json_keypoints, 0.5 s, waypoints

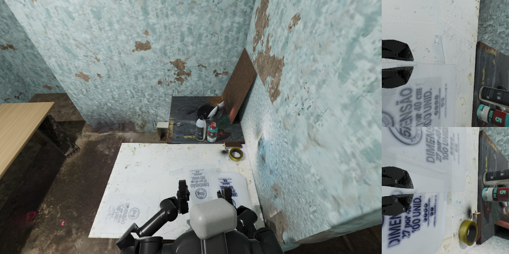R 414 -158 106, 77 2 -64, 3 -100 0, 9. L 468 114 109, 77 1 -64, 2 -100 0, 9. Camera -59 78 1353, 67 -3 -75, -5 -100 0
{"right": {"points": [321.6, -160.5, 182.6, 413.2, -143.4, 105.6, 413.9, -172.4, 105.5]}, "left": {"points": [376.2, 112.4, 186.2, 468.4, 99.6, 109.2, 467.8, 128.5, 109.1]}}

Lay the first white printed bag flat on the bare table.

{"right": {"points": [367.3, -35.4, 147.8, 457.5, -16.8, 70.1, 459.4, -36.7, 70.1]}, "left": {"points": [404.4, 241.0, 149.5, 496.8, 239.5, 72.3, 495.0, 259.4, 72.3]}}
